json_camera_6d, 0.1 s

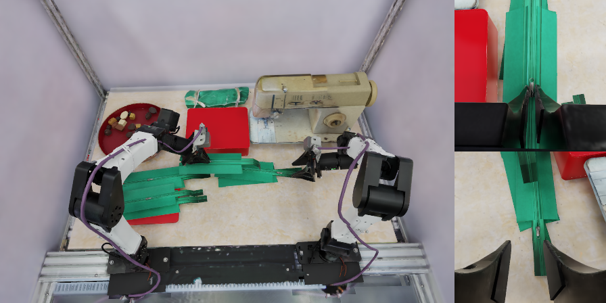R 236 62 960, -91 9 40, 15 -84 52, 41. L -70 26 951, 86 26 44, -2 88 -48, 8. Camera 954, -2 -51 -86
{"right": {"position": [0.236, 0.062, 0.960], "rotation": [-0.384, -0.534, -0.753, 0.151, -0.841, 0.519], "gripper": 0.041}, "left": {"position": [-0.070, 0.026, 0.951], "rotation": [0.510, -0.404, -0.759, -0.023, 0.876, -0.482], "gripper": 0.008}}

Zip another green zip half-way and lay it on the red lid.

{"right": {"position": [0.238, 0.062, 0.980], "rotation": [-0.403, -0.524, -0.750, 0.143, -0.846, 0.514], "gripper": 0.042}, "left": {"position": [-0.112, 0.048, 0.951], "rotation": [0.521, -0.451, -0.725, -0.001, 0.849, -0.529], "gripper": 0.000}}
